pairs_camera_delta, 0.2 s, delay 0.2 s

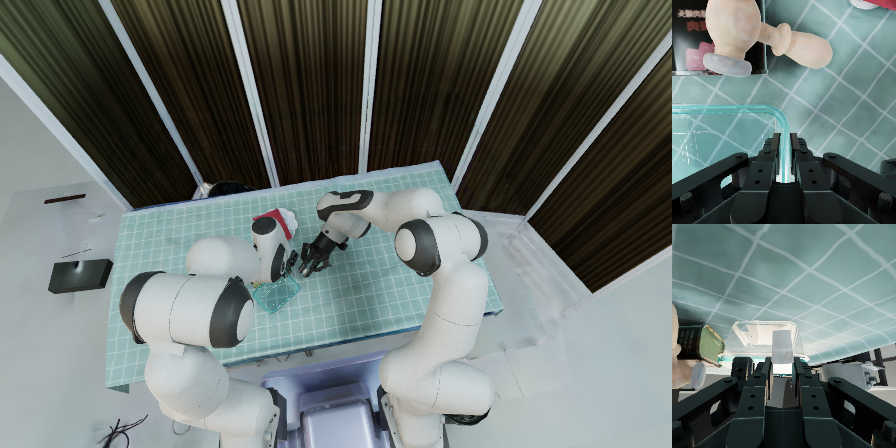R -109 166 1242, -58 80 16, 70 59 -40, 17. L -176 173 1246, 7 52 85, 71 -62 32, 9. Camera 1216, -1 -54 -84

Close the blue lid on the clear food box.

R: position x=-9 y=+14 z=-2 rotation rx=+0.1 ry=+0.0 rz=+0.0 grip=-17 | L: position x=-4 y=-1 z=-19 rotation rx=+3.7 ry=+1.6 rz=-1.5 grip=-9
